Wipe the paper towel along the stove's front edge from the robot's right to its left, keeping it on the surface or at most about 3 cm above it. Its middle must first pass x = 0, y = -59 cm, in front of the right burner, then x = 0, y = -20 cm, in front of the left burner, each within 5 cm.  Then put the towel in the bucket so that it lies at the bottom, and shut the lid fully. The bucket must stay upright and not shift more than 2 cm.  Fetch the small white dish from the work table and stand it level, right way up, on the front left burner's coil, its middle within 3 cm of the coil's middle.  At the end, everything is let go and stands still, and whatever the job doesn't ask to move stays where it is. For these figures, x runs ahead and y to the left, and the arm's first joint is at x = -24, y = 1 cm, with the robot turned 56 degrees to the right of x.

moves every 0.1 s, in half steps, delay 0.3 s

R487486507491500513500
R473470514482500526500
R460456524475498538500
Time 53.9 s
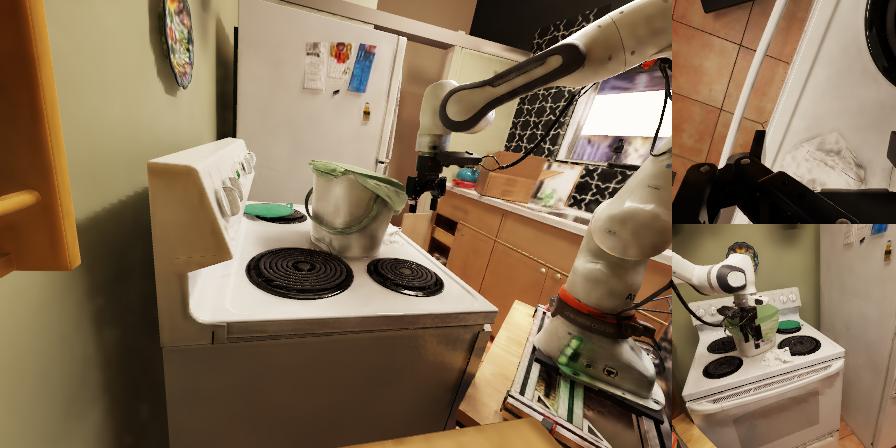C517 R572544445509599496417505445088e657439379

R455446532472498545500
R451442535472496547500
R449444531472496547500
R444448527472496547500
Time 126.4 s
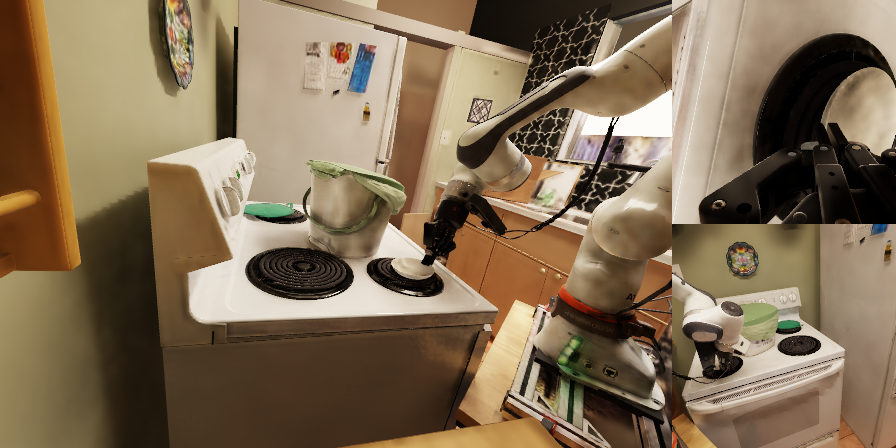C517 R567566406463583459425447461005e663440370

R478504518
R479504514
R485504507
R490502503
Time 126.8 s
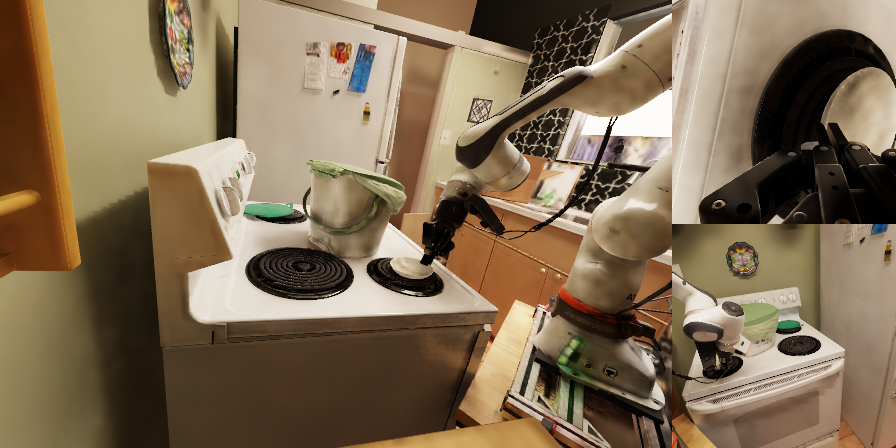C517 R566566407462583460425447460005e662440372

R496502498
R500502496
R504500496
R506500495
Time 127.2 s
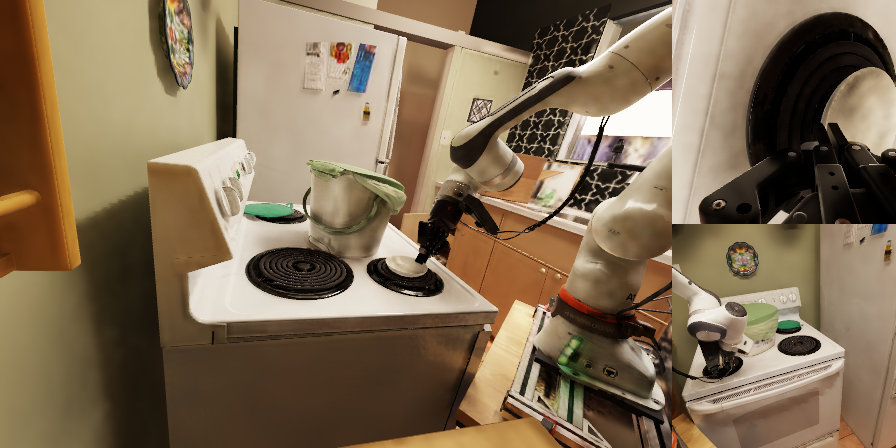C517 R564567409461583460426445460005e660439374

R506500495
R506500497
R506500497
R506500497
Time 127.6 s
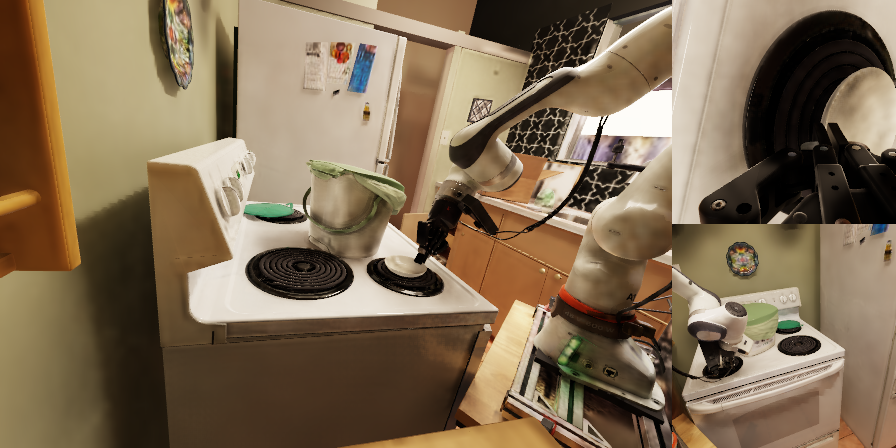C517 R563567409461583460426446460005e660439374

R506500497
R506500497
R506500497
R506500497
R506500497
R504500498
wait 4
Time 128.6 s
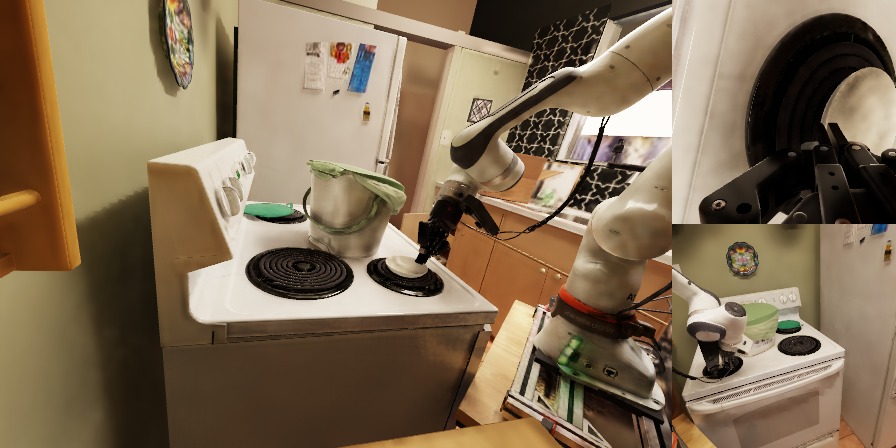C517 R564567408461583460426446460005e660439374

hold
R500498500
R500496500
R500496500500500500514
R500496500500500500510
R500496500500500500510
R496494502
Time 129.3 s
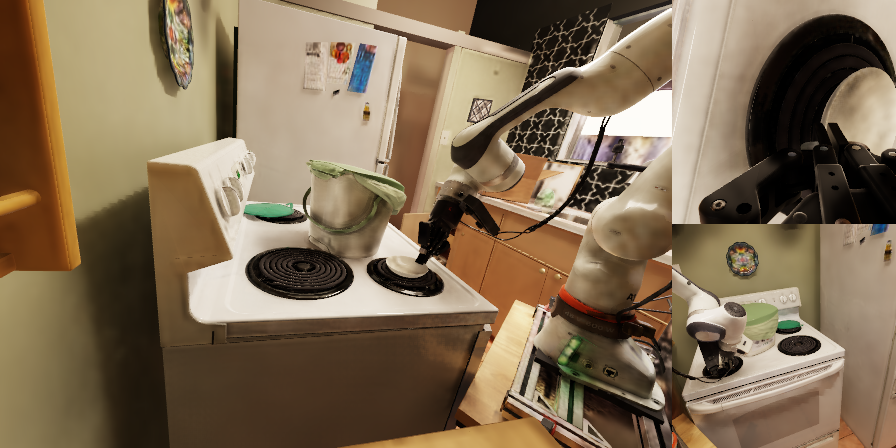C517 R564567408461583460426446460006e660439374

R494492503
R494492503
R494492503
R496494502
